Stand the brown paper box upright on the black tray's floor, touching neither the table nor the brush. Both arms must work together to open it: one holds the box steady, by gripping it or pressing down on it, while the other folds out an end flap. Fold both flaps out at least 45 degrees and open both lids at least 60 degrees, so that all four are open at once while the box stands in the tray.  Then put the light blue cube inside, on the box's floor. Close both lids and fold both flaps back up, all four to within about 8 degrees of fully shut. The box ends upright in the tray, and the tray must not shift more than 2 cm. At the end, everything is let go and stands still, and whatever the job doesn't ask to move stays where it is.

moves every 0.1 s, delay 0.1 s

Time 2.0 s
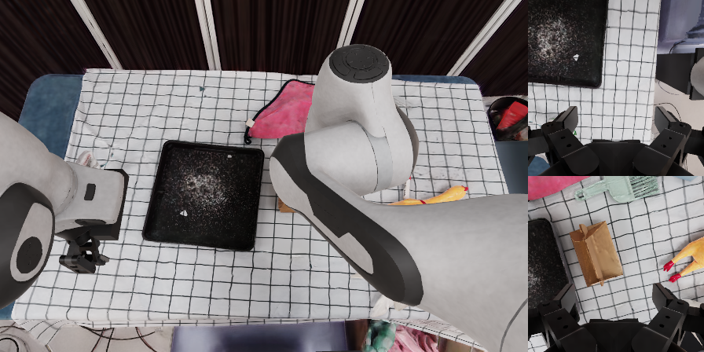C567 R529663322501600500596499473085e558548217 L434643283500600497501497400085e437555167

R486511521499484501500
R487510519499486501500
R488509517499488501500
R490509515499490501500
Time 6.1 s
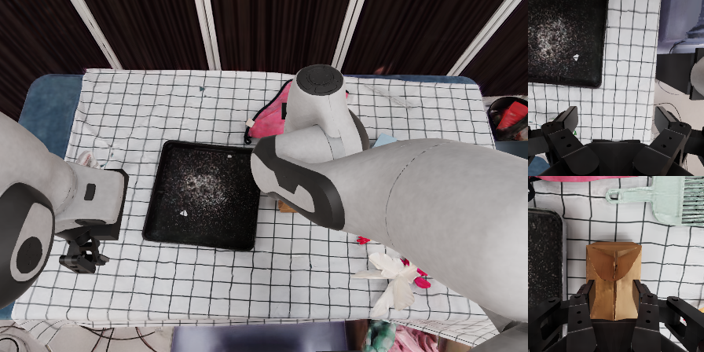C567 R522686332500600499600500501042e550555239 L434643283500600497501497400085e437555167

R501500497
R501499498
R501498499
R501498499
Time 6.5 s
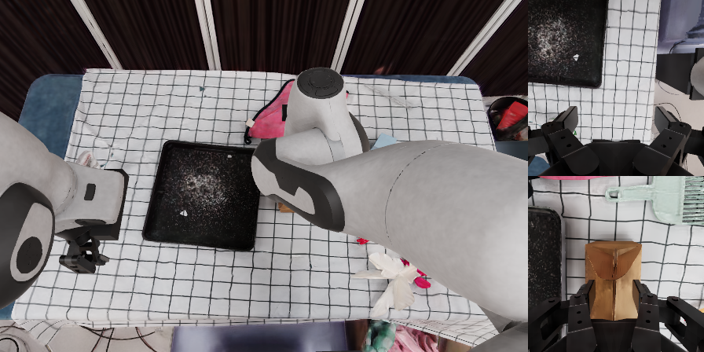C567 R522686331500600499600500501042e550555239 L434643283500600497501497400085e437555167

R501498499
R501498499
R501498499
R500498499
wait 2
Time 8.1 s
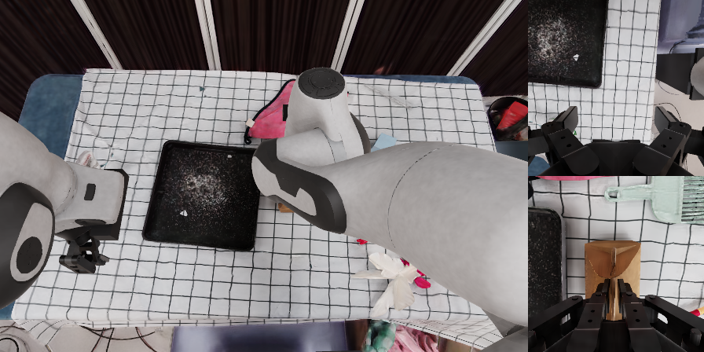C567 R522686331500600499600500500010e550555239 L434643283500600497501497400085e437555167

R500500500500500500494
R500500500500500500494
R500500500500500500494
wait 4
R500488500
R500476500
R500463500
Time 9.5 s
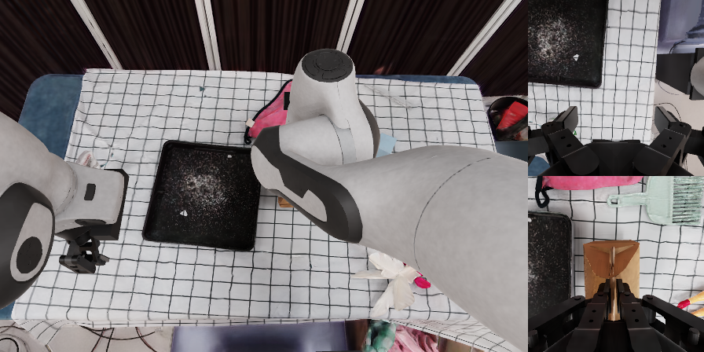C567 R521673331499600500600501499006e552552232 L434643283500600497501497400085e437555167

R478481496498518499494
R473491495498523499494
R470497495498525498494
R469499496498526498494
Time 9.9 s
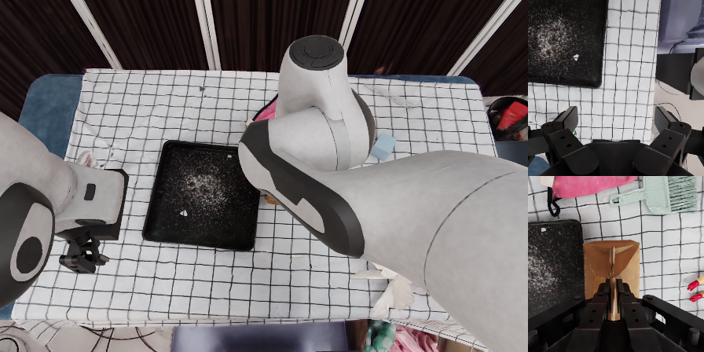C567 R515667329499600501598502481006e552551228 L434643283500600497501497400085e437555167

R469500497498527498494
R470500499498527498494
R470502500498527498494
R470503501498527498494
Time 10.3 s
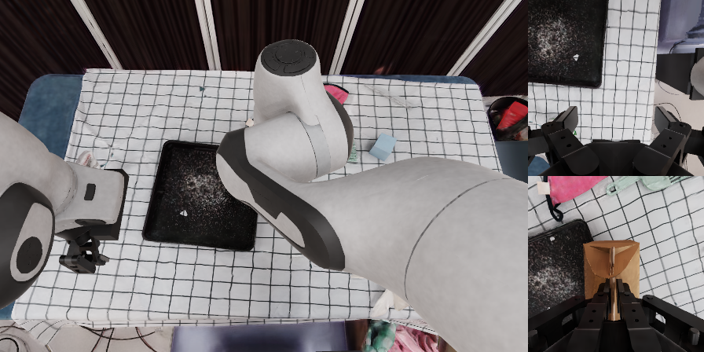C567 R507666327498600501591502458006e551551228 L434643283500600497501497400085e437555167

R469504501498527498494
R468504502498527498494 L504505508501499495460
R468504502498527498494 L509511515501497491460
R468504502498527498494 L515519526502496484460
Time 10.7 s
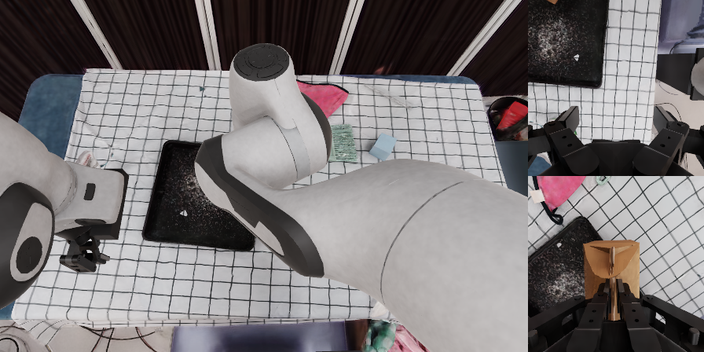C567 R497666325498600501573502431006e549551229 L434643284501600497501497400078e436555168

R468504502498527498494 L520527533502495480460
R468504501498527497494 L522532538502495477460
R468504501498528497494 L523534540501495476462
R468507502498527497494 L523533541501495476470
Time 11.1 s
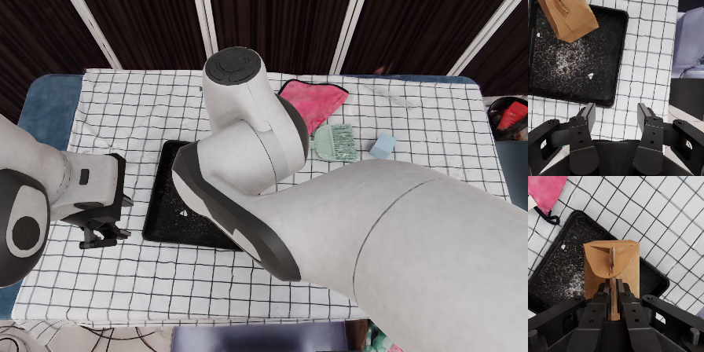C567 R488666323497600500550502413006e546552230 L439649292520598502507501400043e434552176

R469509503499527497494 L523532542501495477479
R473518504499521497494 L522531544502495477488
R477525504499515497494 L522530545502495478500
R484523506499508497494 L515523534502497485500
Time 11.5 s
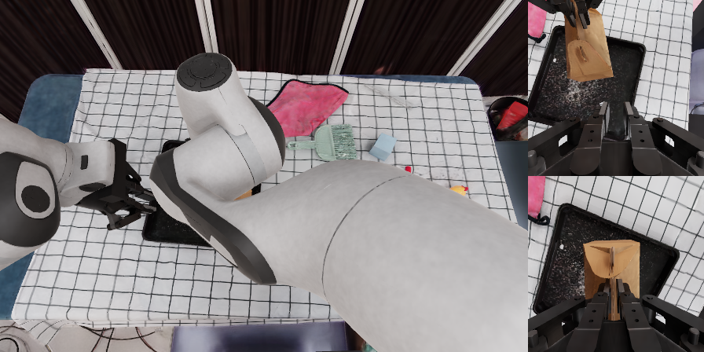C567 R480668321497600500526500404006e543554232 L446657302543590507514501401018e430548190

R489527509500504497494 L512522532502497487500
R492527510 L512520530502498487500
R494527510 L512518529502497487500
R494522510 L509516524502498490500
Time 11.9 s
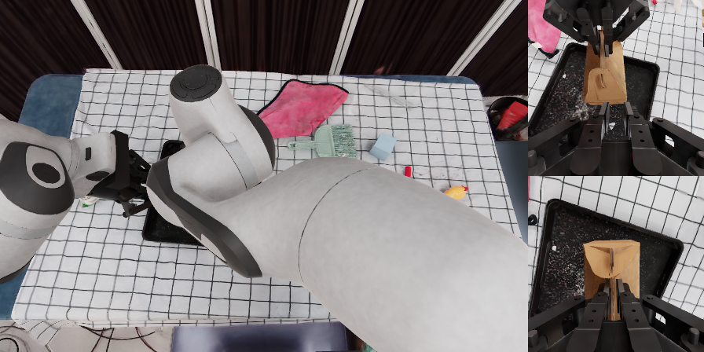C567 R478673320498600498521499402006e541556235 L450662309554583510518500402018e430547202

R495521509 L507515520501499492500
R495519508 L507512518501500493500
R495518508 L507510516501500493500
R496518507 L507508514501500493500
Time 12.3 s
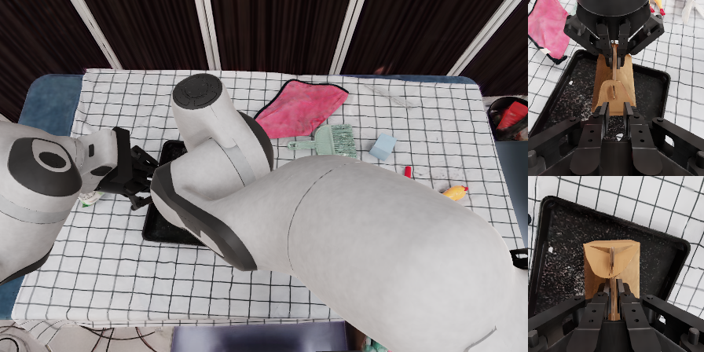C567 R478679321498600498520498402006e539557238 L452666315561578513521500402018e431548211

R496516507 L506507511501500494500
R496515507 L505506508500501496500
R497515506 L504504505500501497500
R497516506 L504503504
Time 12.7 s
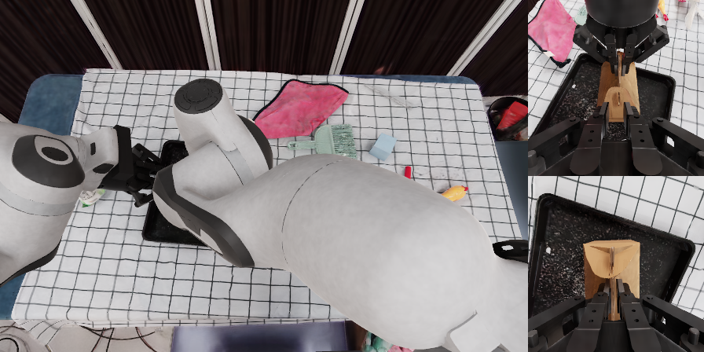C567 R477682321498600498520498402006e538558240 L453667317564576514522500402018e431548215

R497514506 L504502504
R497511506 L503502503
R497509506 L502502503
R497507506 L501502502
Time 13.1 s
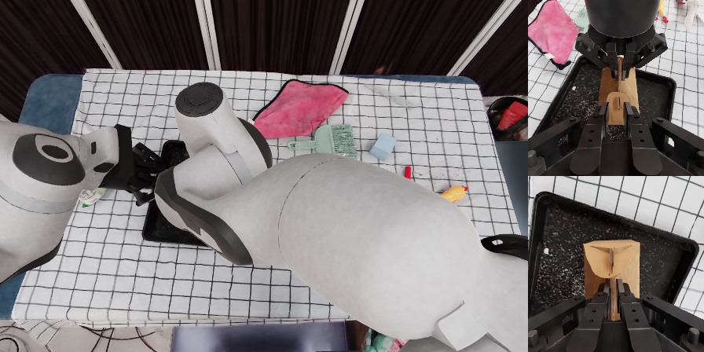C567 R477684321498600498520498402006e537559241 L453667318565575514521500402018e431548216

R497507506 L501502501
R497507506
R497506505
R498506505
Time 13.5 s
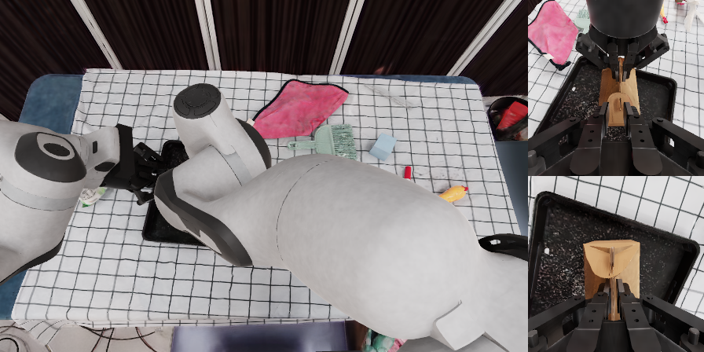C567 R477684321499600499521499402006e537559241 L454668318565575513521500402018e432549217

R499506505
R500505504
R500505503
R500505502
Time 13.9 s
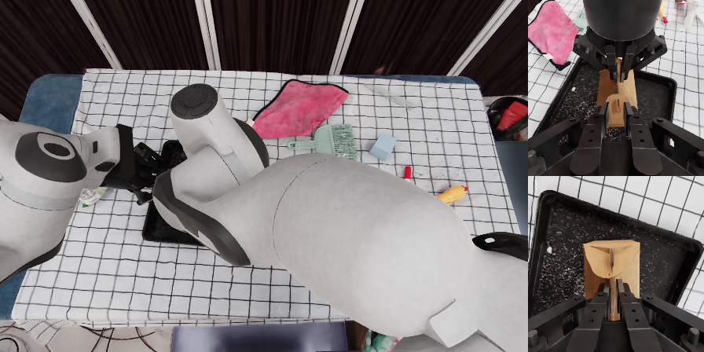C567 R476685322500600500521500402006e536559241 L454668318565575513521499402018e432549217

R501505501
R501505501
R501505501
R501505501
R501505501
R501505501
R501505501
R501505501 L511499501
R501505501 L521500503
R501505501 L531501505500499500500
R501505501 L536503506
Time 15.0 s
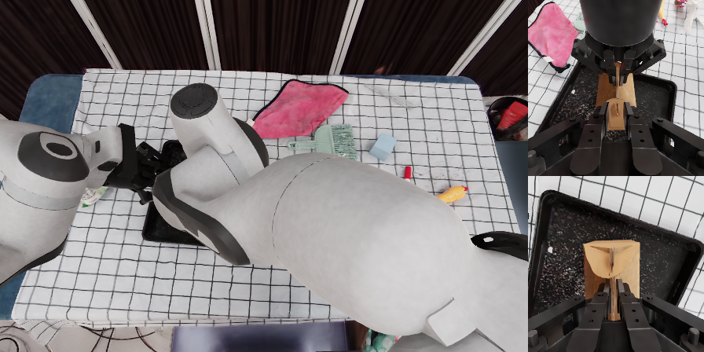C567 R476685322500600500521500402006e536560241 L455668318566574514521499402018e432549217

R501505501 L532508507
R501505501 L525513506499497503500
R501505501 L515522505499497503500
R501505501 L507528503498497503500
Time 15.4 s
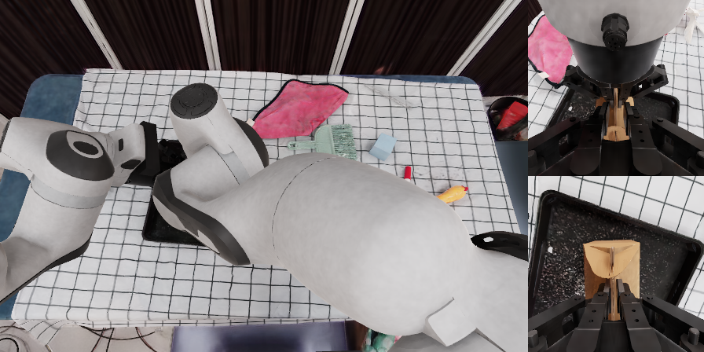C567 R476685322500600500521500402006e536560241 L466668320567573514520501402018e434549219

R501505501 L502532502498497503500
R501505501 L500534502499498503500
R501505501 L497530502
R501505501 L495525501
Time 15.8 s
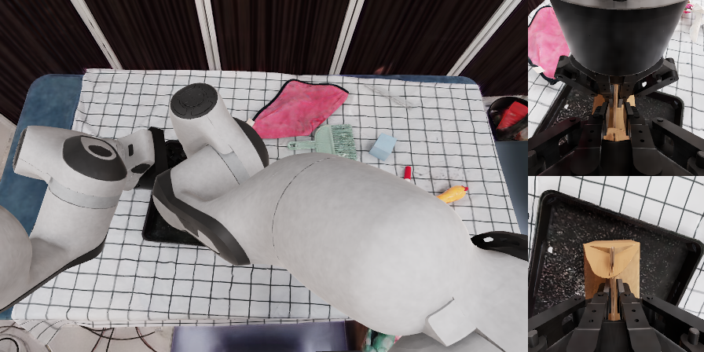C567 R476685322500600500521500402006e536560241 L467673320567573515522499402018e436550222

R501505501 L487518500501500502500
R501505501 L479512499
R501505501 L467509496501500500500
R501505501 L456510493500499499500
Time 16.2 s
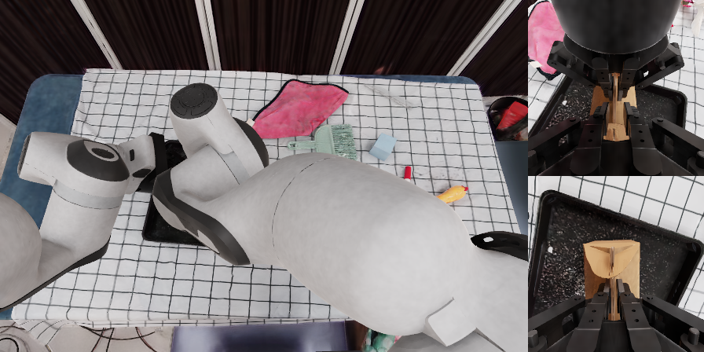C567 R476685322500600500521500402006e536560241 L465677320567573515522500402018e436550225

R501505501 L450516488500500498500
R501505500 L448523486
R501505499 L454532486499502498500
R502505499 L463537486499503496500
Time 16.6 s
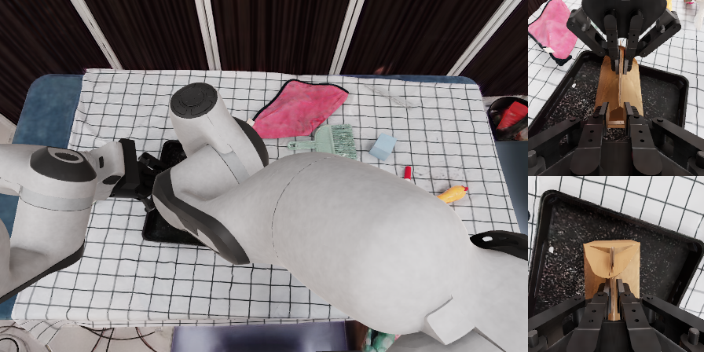C567 R476685323499600500521500402006e536560241 L454678319569570518525501403018e434551226

R502505499 L474539489499503496500
R502505499 L481538495499502497500
R502505499 L497524502499501498482
R502505499 L510510506499501499482
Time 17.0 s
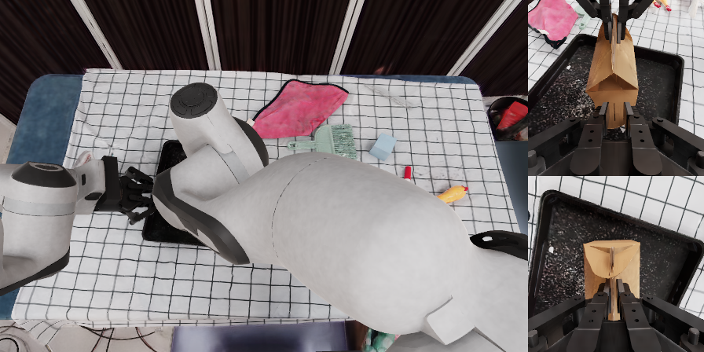C567 R476685323499600500521500402006e536560241 L444687314572567518523500403017e432553233

R501505499 L513502507499501500485
R502505499 L518502507500501500494
R502505499 L519505506
R501505499 L519508504
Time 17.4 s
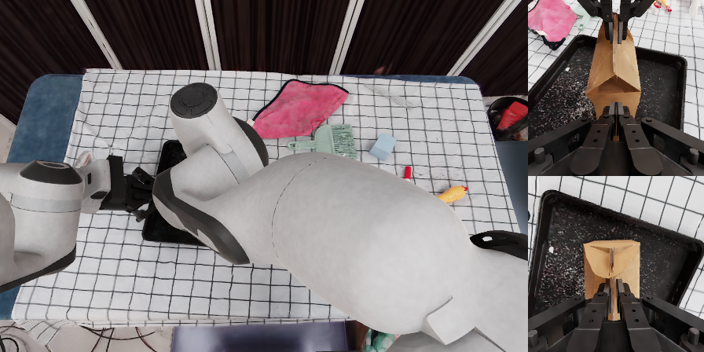C567 R476685323499600500521500402006e536560241 L447688316573566517522501403001e433554236

R502505499 L516510503
R502505499 L512512503
R501505499 L510514502498500503499
R502505499 L509514502498500503499
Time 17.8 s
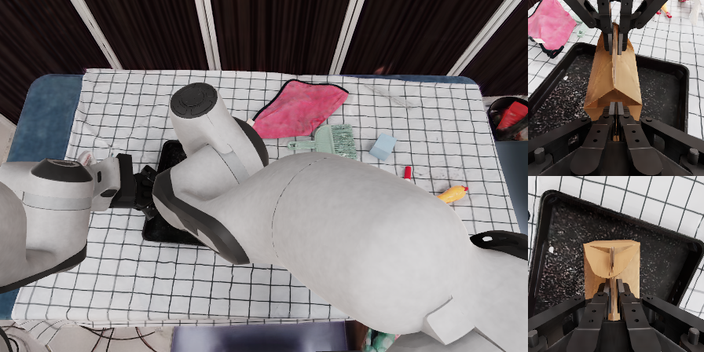C567 R476685323499600500521500402006e536560241 L452688317574565517522501402001e434555236

R501505499 L509515503498500503499
R501505499 L509514503499500503499
R502505499 L506513503499500503499
R502505499 L503512503
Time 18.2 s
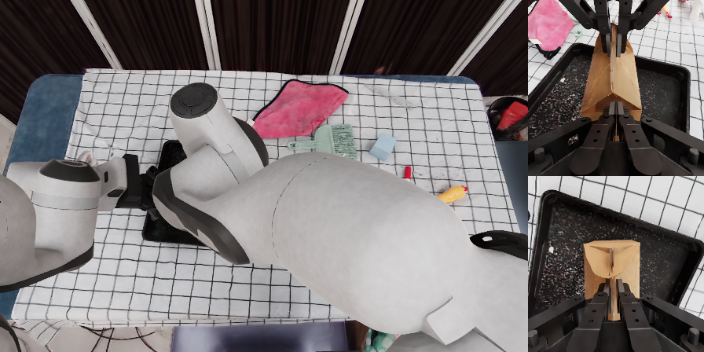C567 R476685323499600500521500402006e536560241 L454689317574565517522500402001e435555237

R501505499 L501511503
R502505499 L500511503
R502505499 L500510503
R502505499 L500510503
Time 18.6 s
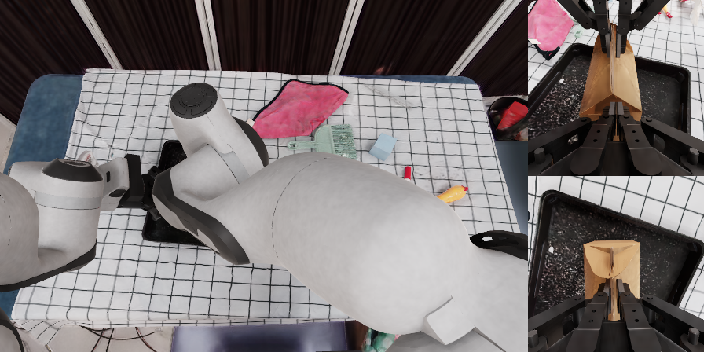C567 R476685323499600500521500402006e536560241 L455690317574565517522500402001e435555238

R502505499 L500509502
R502505499 L500507501
R501505499 L500504501
R501505499
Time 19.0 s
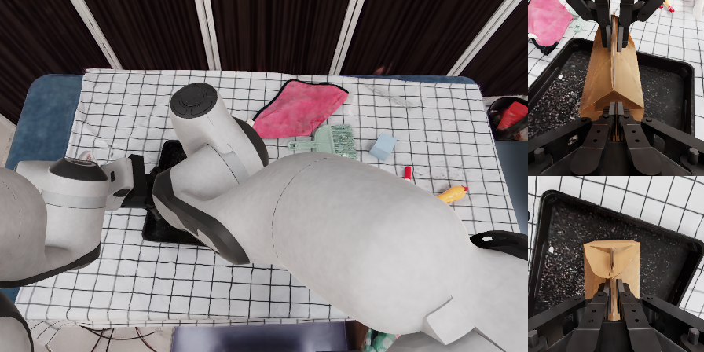C567 R476685323499600500521500402006e536560241 L455692317572567516522500402001e436556239

R502505499
R502505499 L499498500
R502505499 L499498500
R502505499 L499498499
R502505499 L499498499
R501505499 L499498499
R501505499 L499498499
R502505499 L499498499
R502505499 L500498499
R501505499 L500498499
R501505499 L500498499
R502505499 L500498499
R502505499 L501498499
R502505499 L501499499
R501505499 L501499498
